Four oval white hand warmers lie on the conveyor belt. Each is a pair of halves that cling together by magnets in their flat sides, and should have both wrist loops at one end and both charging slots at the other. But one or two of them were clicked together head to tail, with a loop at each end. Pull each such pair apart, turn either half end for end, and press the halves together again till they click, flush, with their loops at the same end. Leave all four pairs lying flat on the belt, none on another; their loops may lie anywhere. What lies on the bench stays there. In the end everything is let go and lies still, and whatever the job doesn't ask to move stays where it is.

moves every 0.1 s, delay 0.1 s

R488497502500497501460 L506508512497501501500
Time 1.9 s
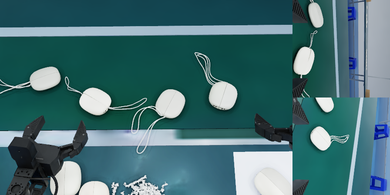C560 R586677343480559578597499526108e580670222 L443684344515529594599497485108e428671197

R476493505500494502460 L512516523495503502500
R481494504501495501460 L509508518497502501500e480502522
R479493505501493502471 L508508515494503503500e473500526
R470492505500489504487 L510514518489506505500
R474491506500490503495 L511508519491506504500
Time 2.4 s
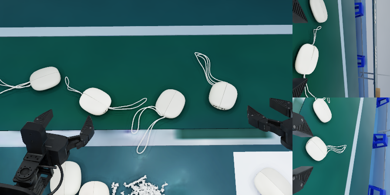C560 R575675345470558576593502536063e581669225 L448691351518540590598500480108e421673209

R474491506501490502500 L508505517491505504500
R468491507501488503500 L509509515488506504500
R472492506500489503500e510495513 L507504515491505504500e486495538
R473491507500490503500e510494515 L506504514491505504500e486492538
R470490507501489503500 L506509512488506505500
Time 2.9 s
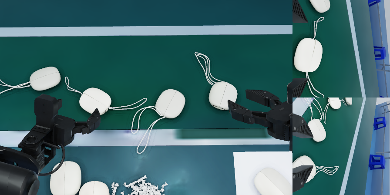C560 R561671348452555568584507554060e585667232 L452695359522558578596502471108e416672230

R473491506501489503500 L505503512491506504500
R473492506501489503500 L505503511491506504500
R469491507501488503500 L505508510488506505500
R472492506500490503500 L505504510491505504500
R472491507500490503500 L504504510491505504500
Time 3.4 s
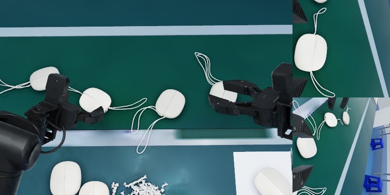C560 R547667351437551558572511568060e587665239 L455700363524573564592503461108e413666248

R467491507501488504500 L504508507487506505500
R472492506501490503500 L503504509490505505500
R474494506500490503500 L502504508491505504500
R473493506501490503500 L502508504490505504500
R477494506501491502500 L499505505492504504500
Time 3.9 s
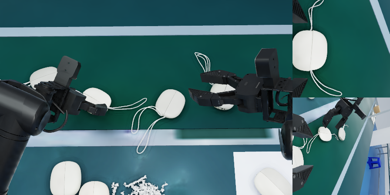C560 R532663354424547545557514581060e587662248 L457703366524585547587502452108e413656265

R482495504500493502500 L500504503494503503500e496478520
R486498504500495502500 L499504502494502503500e496480517
R487500503500495502500 L496503503495502503500
R488501502500496501500 L499503501496502502500
R490500503500497501500 L499503500497502502500
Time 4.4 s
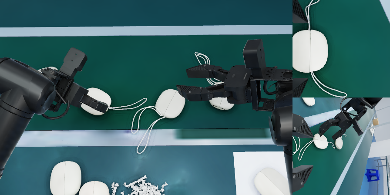C560 R524662357418544536547516587060e585660254 L457705367521591535585501447108e412646275

R491500502500497501500 L500503500497502501500
R492500502500497501500 L499502501497501501500
R492500502501497501500 L498502501497501502500
R492500502501497501500 L500502500498501502500
R494500500 Le497491505
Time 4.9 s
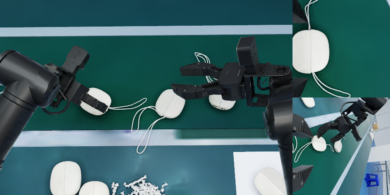C560 R520663358415543532542515590060e584659257 L457706367520594529583500444108e413642279

R497499500 Le496493503
R499499500 L495499502
hold
hold
R499498500
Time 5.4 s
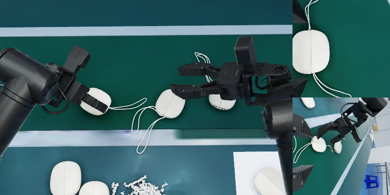C560 R519663358415543531541516590060e584659258 L457707367519594529583500444108e412640280

hold
hold
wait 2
L500509499
L500515498
L499517496
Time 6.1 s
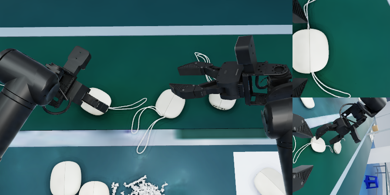C560 R519663358415542531541515590060e584659258 L457708367519594529583500444108e412641280

L499514497
L499512499499499500500
L499511499
L500507499e496496501
L500506499e494495500
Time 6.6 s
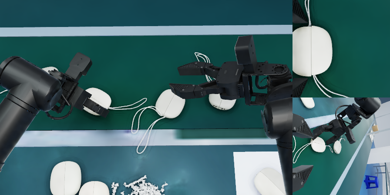C560 R519663358415542531541515590060e584659258 L457714366519594528583499444108e412642279

L496506501
L499506500
L499506500
L499507500
L500505499500500500460
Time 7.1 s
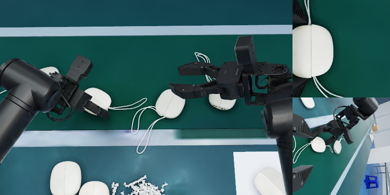C560 R519663358415542531541515590060e584659258 L457717367519594528583500445108e411642279

L501503499500500500460
L501501499500500500460
L500502499500500500460
L500502499500500500460
L500502499500500500460
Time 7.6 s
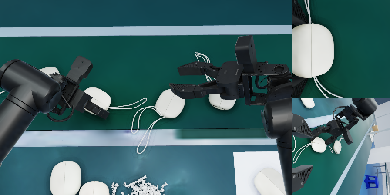C560 R519663358415542531541515590060e584659258 L457717367519594529583500444101e411642278

hold
hold
L500502499
hold
L500502499
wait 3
R499501500 L500493499501501500490
R498501500 L500484499503502500490
R498501501 L501477502510505501490
R498502502 L503475503515507501490
R498502502 L508478501516509501490
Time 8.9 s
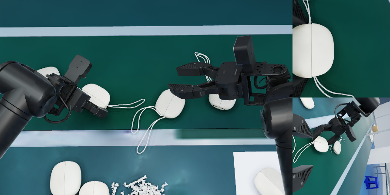C560 R518663358415542531540516590060e583659258 L457711367520591536580506441101e407642275

R498502501 L512478502516509501490e478499482
R499501502 L515480503516509501490
R498501502 L516482502516510501490
R498502502 L518484501516510502490
R498502502 L518484502516509502490
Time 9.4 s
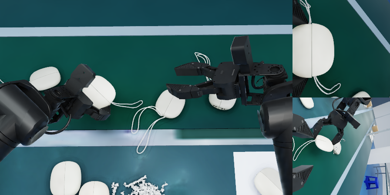C560 R516663358415542531540516590060e583659258 L463700368526577558570527433101e396643266

R498502502 L520485502516510501490
R498502502 L520486502516510501490
R498502502 L520487501516509501490
R498502503 L520487501516509501490
R498501503e503498502 L520488501515509502490
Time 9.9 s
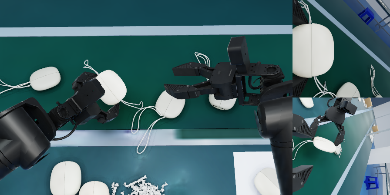C560 R515664359415542530540516590060e582659258 L473692370536557574558548434101e392644261

R498502502e504498502 L520488502515509502490
R499502502 L520487503516509501490
R498502502 L518489503516509501490
R497502502 L518490503515509501490
R497502502 L519490503515508501490
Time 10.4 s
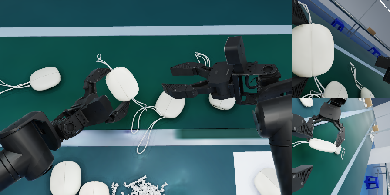C560 R514665360415542531540516590060e582659259 L483685371549534580546568443101e392645259

R497502502 L519488504516508502490e510509502
R498501502 L519488504516508502490
R499501501 L510493503509505500490
R499501502 L507495503507504500490
R499502502 L510490504510505501490
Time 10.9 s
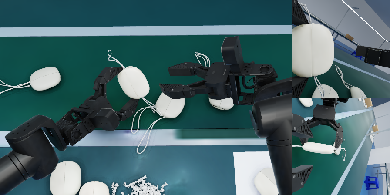C560 R512666360415542530540516590060e582659259 L492680372559516579538581456101e396648260

R499501502 L511491504509505501490
L507494504506503500490
R500501502 L505494503505502500490
R500502502e505498501 L506494502505503501490
R499501501e505497501 L506493502506503500490
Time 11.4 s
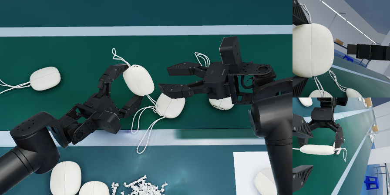C560 R511666360415542531540516590060e581659259 L496678373564507576535586463101e399649263

L506493503506502500490
R500501501 L507495502505502501490
R500500501 L505495502504502500490
L501496502
L499498502
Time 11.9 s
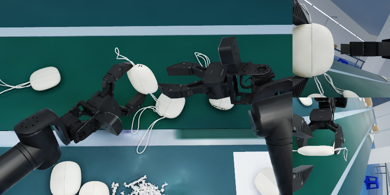C560 R511666361415542531540516590060e582658260 L499676373567501574533589469101e402649265

L500497501
L501497501
L501497501
L500497500
hold
hold
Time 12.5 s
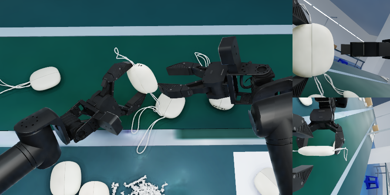C560 R511666361415542531540516590060e582658260 L499676373567500574533589469101e402649265

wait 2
R490505503
R483509505
R481509504
R485507504
R488505504
R490505503500501500500
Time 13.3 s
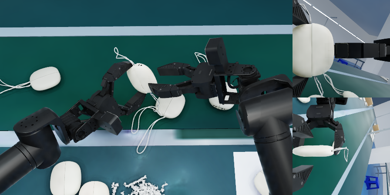C560 R504670363415542531540516590060e578659261 L499675373567500574533589470101e402649265

R492504503
R494503501e504497503
R495503502e505496504
R496503502
R493503502
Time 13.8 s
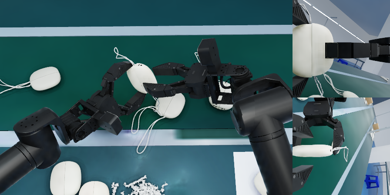C560 R501671364415543532542516590060e578658262 L499675373567500574533589470101e402649265

R493503502
R496502501500500500460
R499501501500500500460
R500500501500500500460
R500500500500500500467
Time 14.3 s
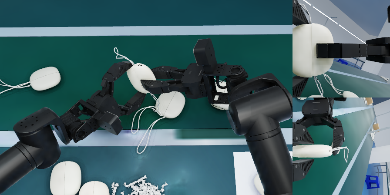C560 R499672365415542531541516590030e577658263 L499675374567500574533589470101e401649265

R500500500500500500473
R500500501500500500473
R500500501500500500473
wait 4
R504498499
R508496498
R508496498
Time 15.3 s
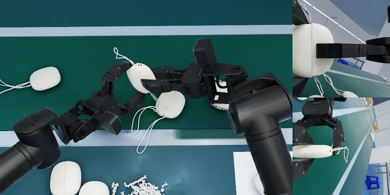C560 R500672364415542531541516590028e577658263 L499675373567500574533589470101e401649265

R508497498 L498502501
R508497498 L498503502
R508497498 L499502501
R506497496e510497499
R505497496e510497499
